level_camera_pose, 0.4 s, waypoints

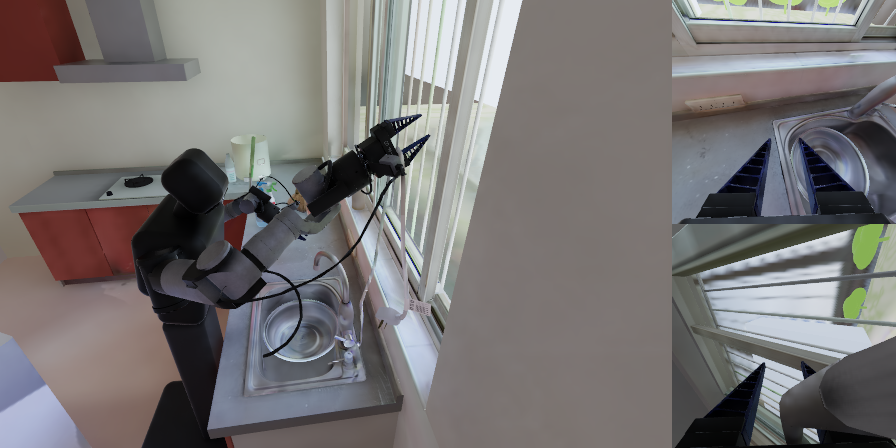R 197 197 767, 85 -50 17, 49 87 10, 53. L -139 808 1257, 84 52 -13, -9 -10 -99, 42. Camera 1048, 0 51 86, 100 0 0
R549549442585450517549587510053 L465702564584552487491490401042

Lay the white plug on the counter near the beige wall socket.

R550548454585451521548587512052 L467698566586549488494486401042
